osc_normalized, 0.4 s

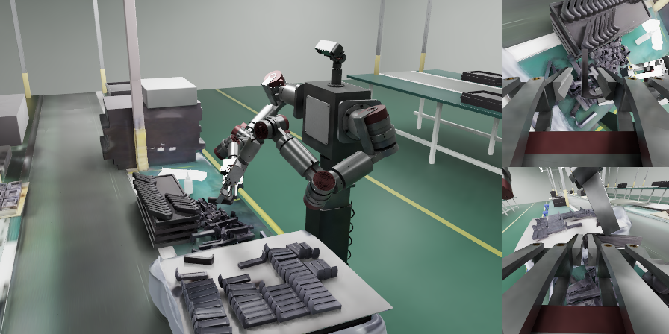R 462 177 201, 31 90 -32, 93 -35 -8, 7. L 512 194 214, 27 -51 -82, -52 -79 32, 40. Camera 930 1680 888, -32 -88 -34, -94 34 0

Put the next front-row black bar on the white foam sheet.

[0.000, 0.000, 0.000, 0.000, 0.000, 0.000, 1.00, 0.022, -0.055, -0.080, -0.001, 0.000, 0.004, 1.00]
